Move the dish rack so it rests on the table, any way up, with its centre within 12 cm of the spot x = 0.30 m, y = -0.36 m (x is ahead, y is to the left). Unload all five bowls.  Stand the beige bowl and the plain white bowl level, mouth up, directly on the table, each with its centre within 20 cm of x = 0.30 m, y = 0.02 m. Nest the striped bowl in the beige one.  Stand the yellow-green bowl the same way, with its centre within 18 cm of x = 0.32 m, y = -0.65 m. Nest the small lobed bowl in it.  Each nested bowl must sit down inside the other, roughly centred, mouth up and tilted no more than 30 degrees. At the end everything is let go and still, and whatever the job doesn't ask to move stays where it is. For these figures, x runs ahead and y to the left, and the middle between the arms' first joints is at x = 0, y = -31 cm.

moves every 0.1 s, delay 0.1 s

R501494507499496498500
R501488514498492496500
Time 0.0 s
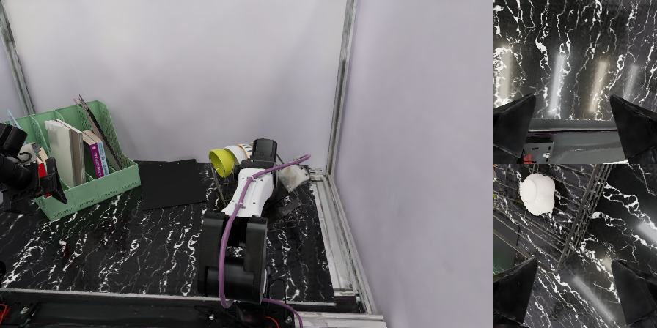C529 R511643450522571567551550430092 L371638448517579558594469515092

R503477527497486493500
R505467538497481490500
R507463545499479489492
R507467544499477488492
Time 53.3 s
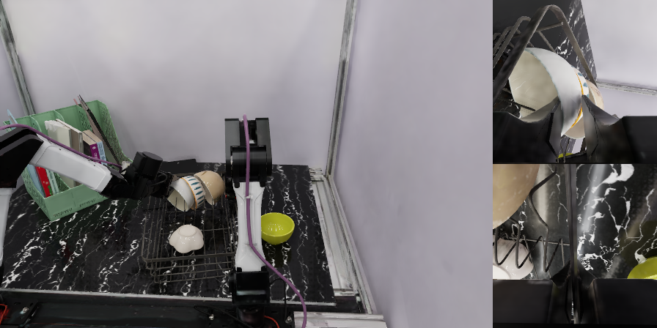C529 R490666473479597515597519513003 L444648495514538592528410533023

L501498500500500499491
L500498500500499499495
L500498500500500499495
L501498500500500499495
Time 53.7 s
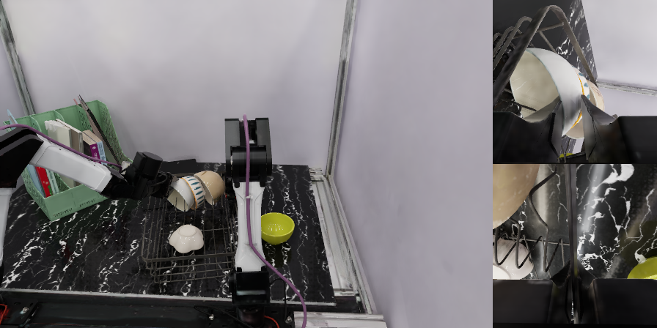C529 R490666473479597515597519513003 L444648495513538592528410533022

L500498501500499499506
hold
hold
hold
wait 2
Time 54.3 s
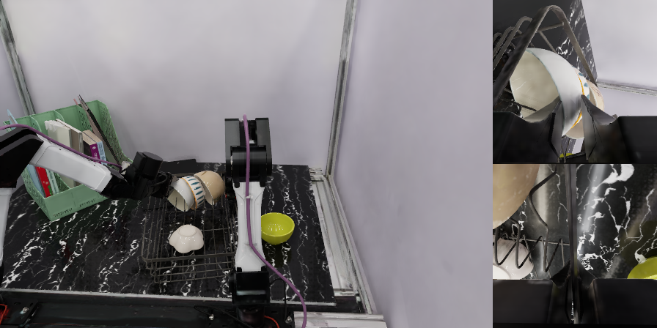C529 R490666473479597515597519513003 L444648495513538592528410533022

hold
hold
hold
hold
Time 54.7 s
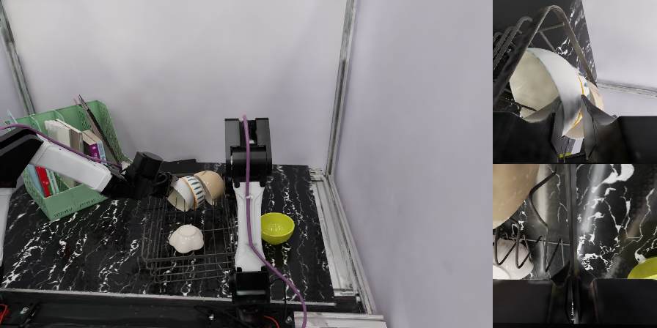C529 R490666473479597515597519513003 L444648495513538592527410534022

L500497501501501496490
L500495502502501493490
L499491502503502487490
L498488503504503481490
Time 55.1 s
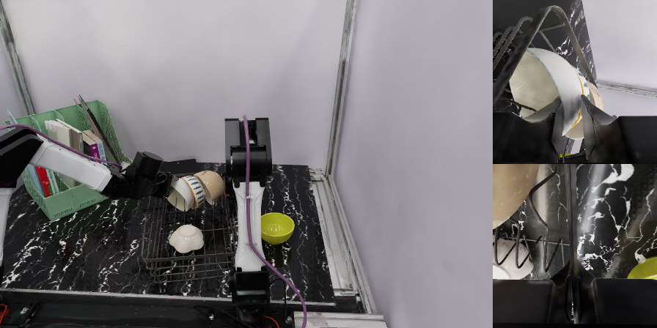C529 R490666473479597515597519513003 L443647495513538592525409534021

L498484504505505477490
L498481503506506476482
L499477503508507476483
L500474502510508476484
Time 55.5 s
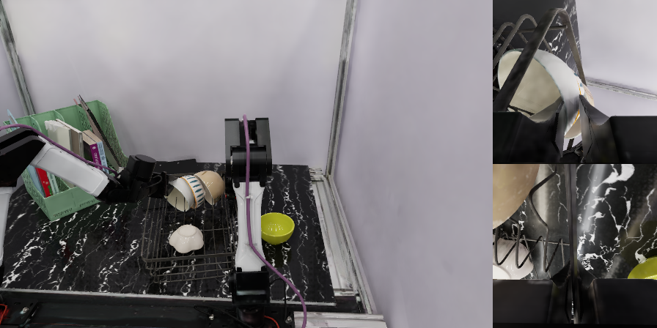C529 R490666473479597515597519512003 L443647496520534592511406532017

L501469502514509477485
L502464501516509477486
R502500501 L503459501519510476490
R502500501 L503455501521512476488
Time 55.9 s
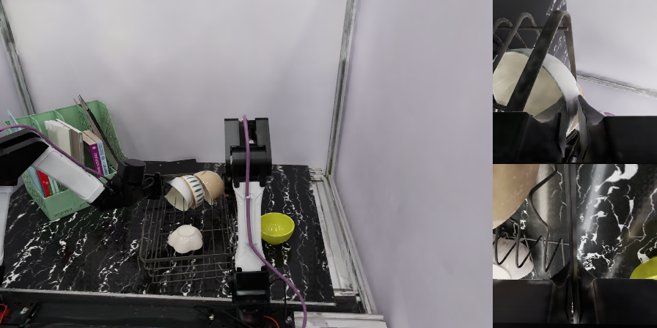C529 R489666472478597514597520512003 L441646497529524592497404526012

R502500501 L503453500522513476490
R501500502 L503451498522515477491
R501500502 L502444497521514479492
L500437496521513481493
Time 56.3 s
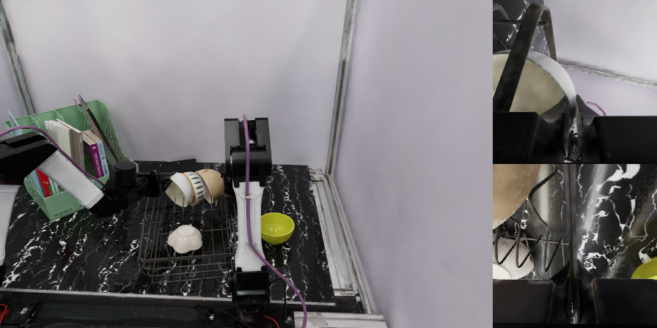C529 R489666472478597514597520512003 L442642498538512592486403518008

L499425495518511483493
R501500501 L499426495518508484493
R502500501 L499428494517507484493
R502500501 L499428494518506485493
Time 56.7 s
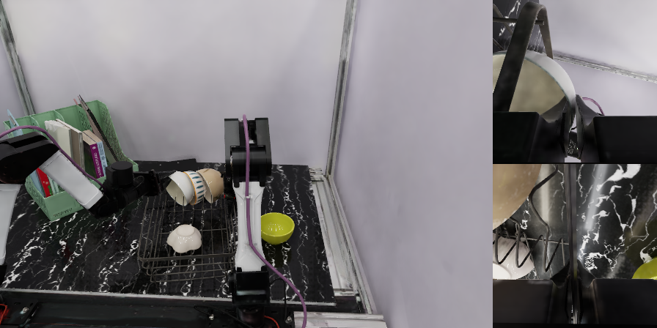C529 R489666472478597514597521511003 L442642498543510590485403518008

R502500501 L499428494518506485493
R502500501 L499428494518505485493
R502500501 L499428494518505485493
R502500501 L498414493518505485493
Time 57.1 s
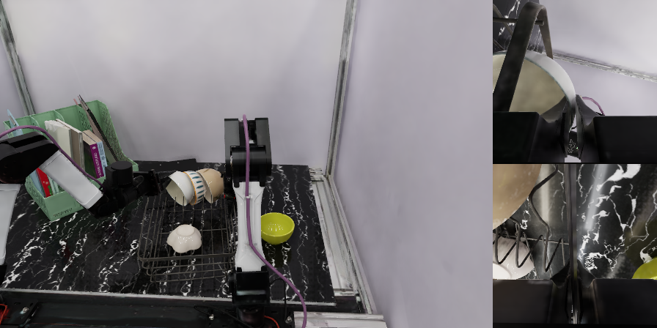C529 R489666472478597514597521511003 L442641498544510589484403518008

R502500501 L498416493517504485493
R502499501 L497420495517502485493
R505500501501500497497 L499425496517502484493
R506501501501501496497 L500428496518502483493
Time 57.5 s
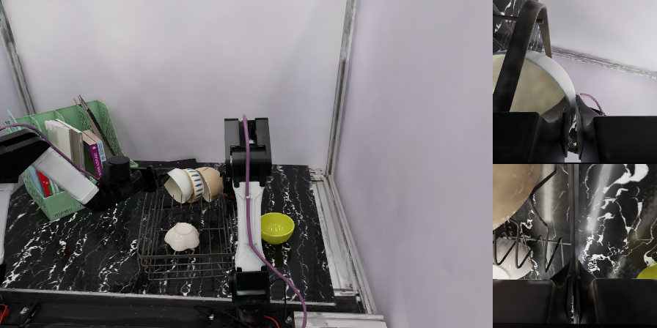C529 R487666472475596514596523513003 L442638498546511588487403519008

R506501500501501496497 L500428496518502483493
R506500500501501496497 L500428496518502483493
R506500500501501496497 L500429496518501483493
R506500501501501496497 L500430496518501483493
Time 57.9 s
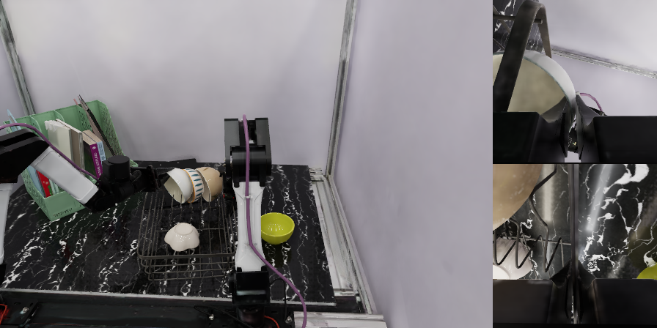C529 R487666472476596514596521516003 L443633497550506586484403517007

R506500502500503498497 L496451500514498487495
R502500499499503501497 L495482504507496493495
R501500499499503502497 L499526506497497502495
R501500499499503502497 L503553508489497508495
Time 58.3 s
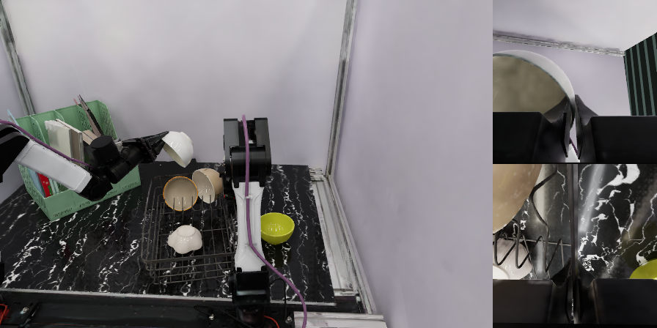C529 R489666473479597516597518516003 L441605495548477585463407496007

R501500498499503502497 L505557508488498510495
R500500498499503502497 L505553506489499509495
R498500498499502502497 L505540503492500508495
R497500498 L504522501495501505495
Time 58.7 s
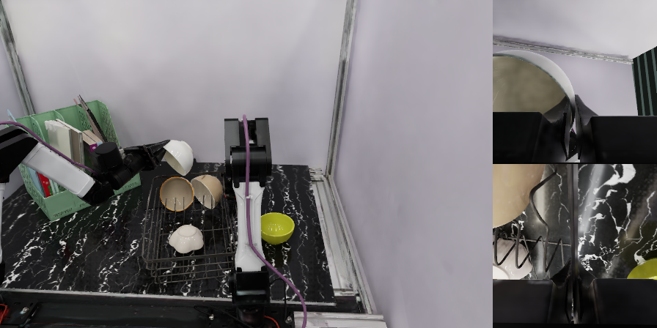C529 R490666473479597516597518515003 L441616497547486587468405502007

R497500498 L503504499
R497500498 L502496498
R497500498 L502495498
R497500498 L501494498
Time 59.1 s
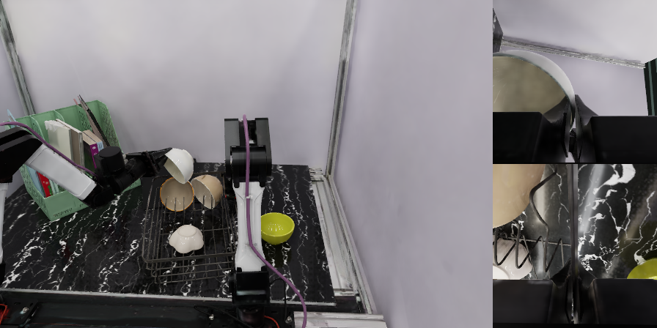C529 R490666473479597516597519514003 L441621497547491588472404505007

R497500498 L501494498
R497500498 L501494498
R497500499 L501494499
R497500499 L500495499
R497500499 L500494499
R497500499 L499485499501500501495
R497500499 L498476499
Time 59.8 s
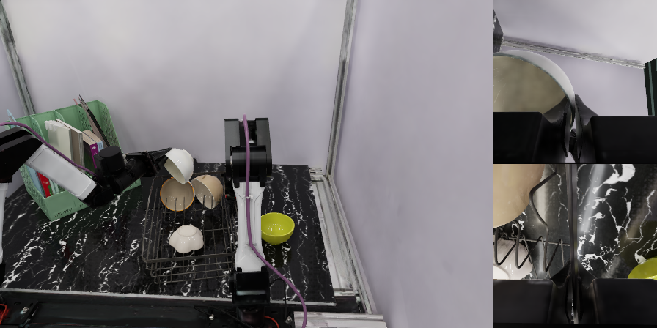C529 R490666473479597516597519514003 L441621497547491588472404506007

R498500499 L491476498500501510495
R498500499 L485476497501502517495
R498500499 L478483496501504523495
R498500499 L473493496500504527495
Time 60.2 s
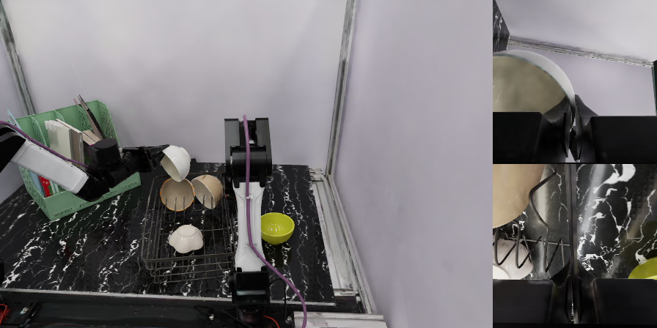C529 R490666473479596516597519513003 L438614496549496587482402506007

L471508493497504530495
L472520489495505532495
L472529484494506534495
L469534482493507534495
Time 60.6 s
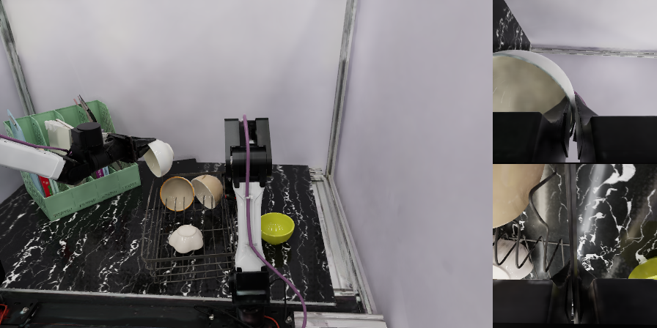C529 R490666473479596516597519513003 L430612494551506586503400505007

L466539480492507534495
L463543478492506534495
L462545476491506534495
L462546474491507534495
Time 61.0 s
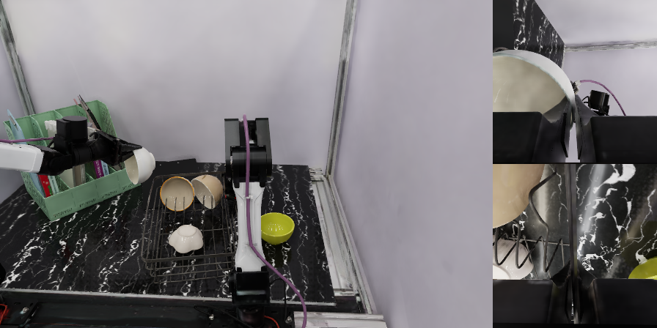C529 R490666473479596516597519513003 L420616490550523584531405507007

L472539480492506526495
L471539480492506525495
L469541478492506526495
L472537481492506522495
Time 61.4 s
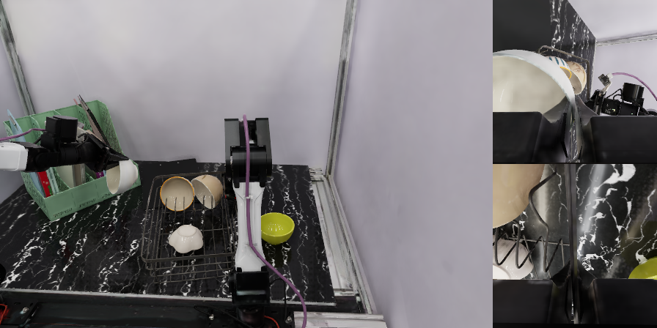C529 R490666473479596516597519513003 L411624484546539580554417509007

L468536478492506523495
L467536477492507524495
L471534479492506522495
L468536476491507523495
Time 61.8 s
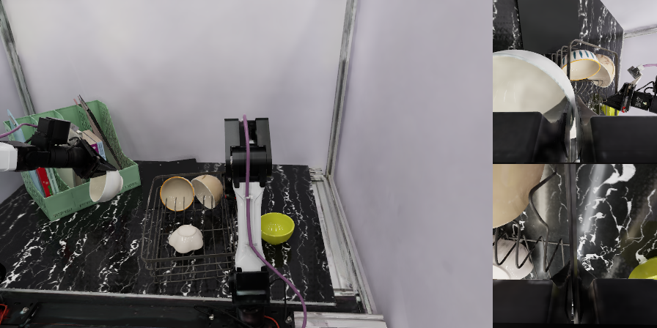C529 R490666473479596516597519513003 L403629480542548577567427509007

L466538474491507525495
L469536476491506522495
L466537474490507523495
L464537473490508524495
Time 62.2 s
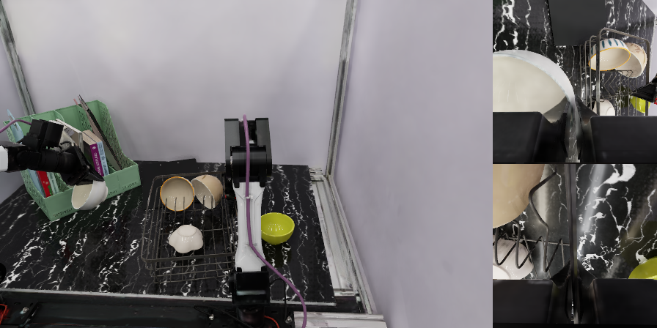C529 R490666473479596516597519513003 L395634474536558573580441507007

L467535476490507522495
L465536472489508523495
L463537470488509525495
L466534473489507522495
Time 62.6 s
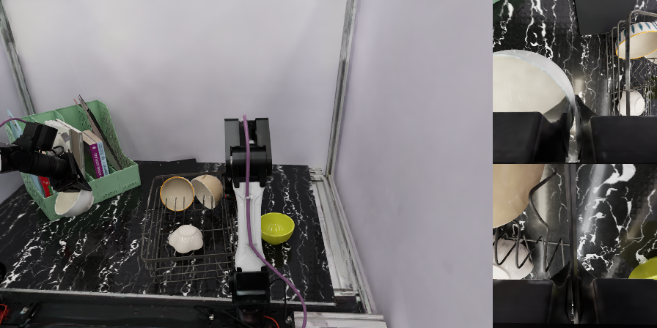C529 R490666473479596516597519513003 L388639470530565569589454505007

L463535470488508524495
L460535468487509525495
L464532472488507523495
L461533469487508524495
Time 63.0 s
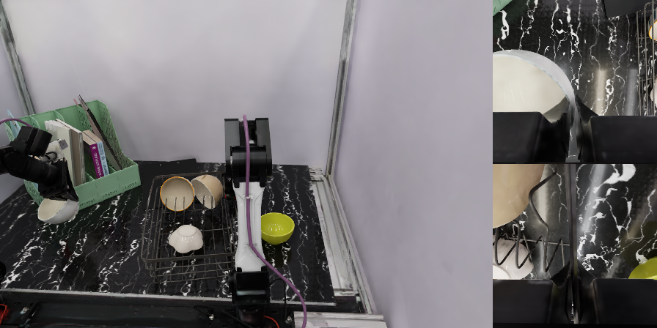C529 R489666473479596516597519513003 L378645464522574564596472499007

L459534467486510526495
L464531470487508522495
L460531467485509524495
L459530465484510525495
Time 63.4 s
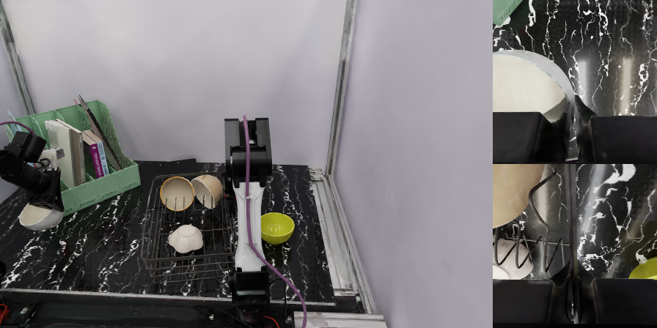C529 R489666473479596516597519513003 L371649459515579560599486494007

L464527469485509522495
L462531466484510523495
L464534466484510522495
L467532469485509520495
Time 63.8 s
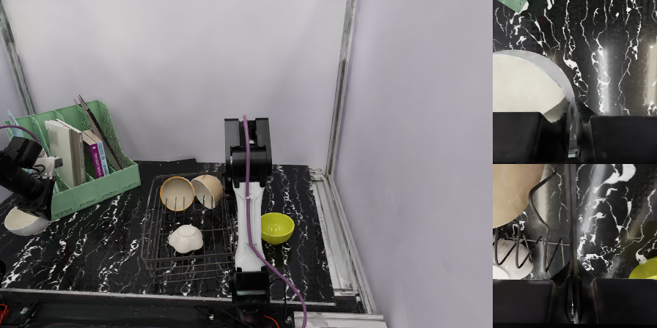C529 R489666473479596516597519513003 L363655453506584554599503485007

L473534473486506516495
L480533479488505513495
L484529483490503510495
L486527488492502508495
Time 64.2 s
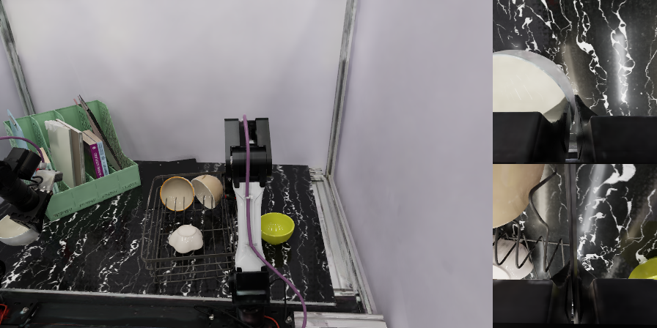C529 R489666473479596516597519513003 L358662448501588547597510479007

L488523492494501507495
L489522494495500506495
L490522492494500506495
L490522492494500506495
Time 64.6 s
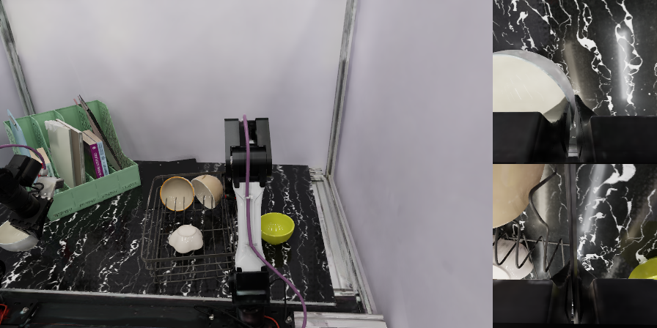C529 R489666473479596516597519513003 L358665448501588548597511479007

L489521492493500506495
L489522491493500506495
L489521491493500506495
L490521491493500506495
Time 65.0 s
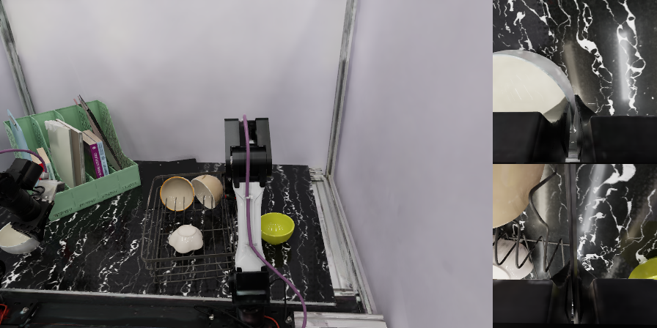C529 R489666473479596516597519513003 L358668448501587549597511479007

L490518490493500506495
L490516490493500506495
L490514490493500506495
L490513489493500506495
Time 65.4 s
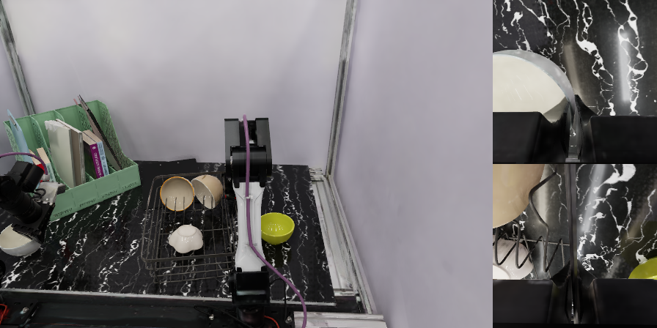C529 R489666473479596516597519513003 L358669449501587549597511479007

L489513489492500506495
L489514488492500506495
L490512489493499506495
L493509491495499504495
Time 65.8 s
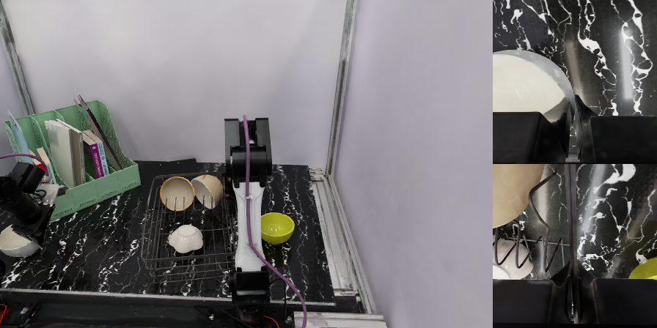C529 R489666473479596516597519513003 L357672447498589546597513478007

L496504494497500503495
L498502495497500501495
L499502495
L500502496
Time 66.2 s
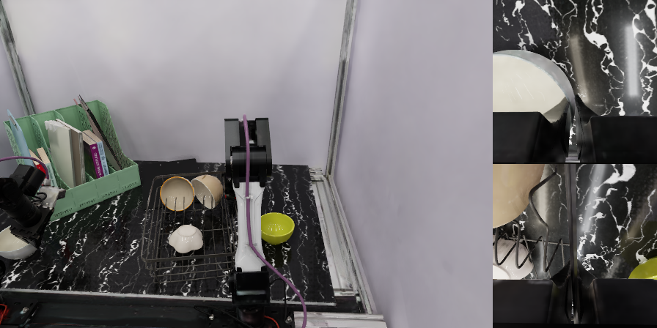C529 R489666473479596516597519513003 L355672447496589545596516478007

L501501496
L501501497
L501501497
L501501497
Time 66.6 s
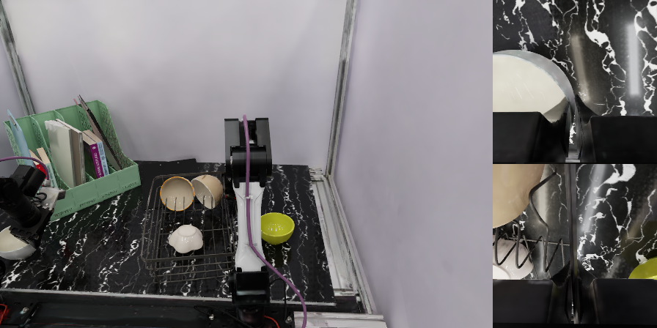C529 R489666473479596516597519513003 L355672447495589545596516478007

L502501498
L502501498
L502500498
L502500498
L502500499
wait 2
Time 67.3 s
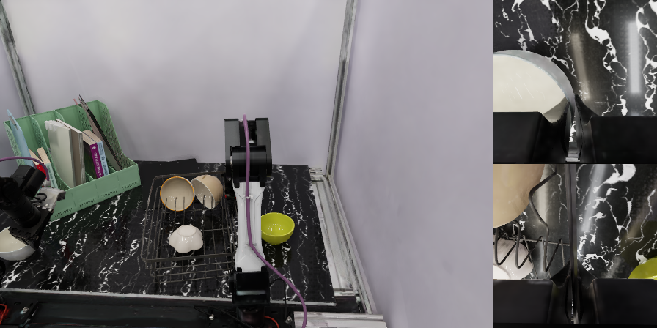C529 R489666473479596516597519513003 L355672446495590543596516478007

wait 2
R500500500500500500514 L501500501501500499514
R500500500500500500506
R500500500500500500518 L501500501501500499508
R501500501501499499510
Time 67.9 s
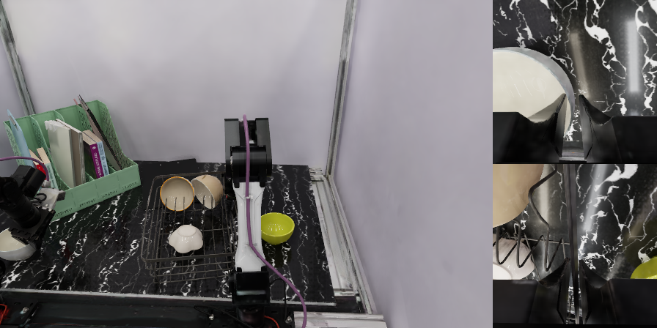C529 R489666472478596515597520511012 L355673446495590543596515478019

R503494501501498499520 L501495502501500500504
R504489501501498499512 L501492503501500501507
R508474499501498499508 L503477503501500501506
R510460499503498499500 L506463504
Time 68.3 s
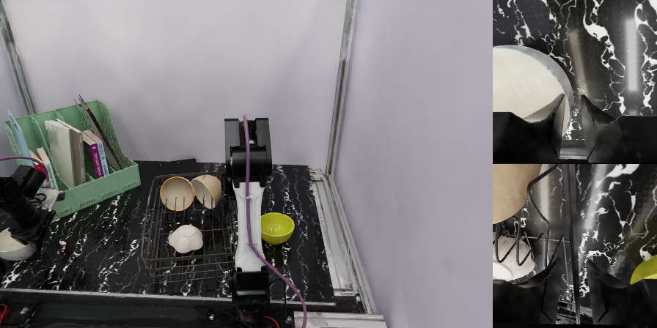C529 R489666471478597512597520510032 L355672445495591541597515478022

R508449500507494497500 L506452504502500500506
R505444498510490495500 L505448500502501501506
R496449498514484493500 L501450494500500502515
R492458502517481491500 L499452491499500502512
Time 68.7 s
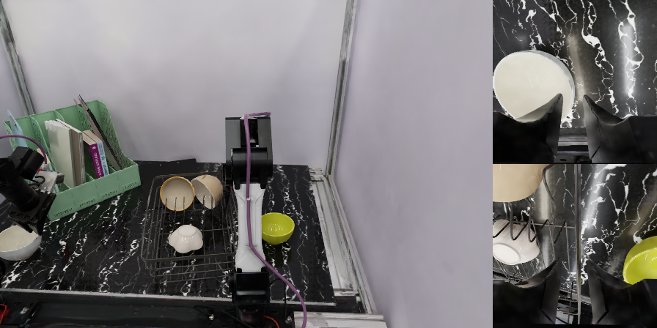C529 R490656471479597515597519513032 L357658448497589545597513479029

R491472502514483491500 L497466491498500503508
R490477506516482490500 L496481491498500503500
R491478510518482489500 L496494492498500503500
R487476514521480487500 L497498494499500503500
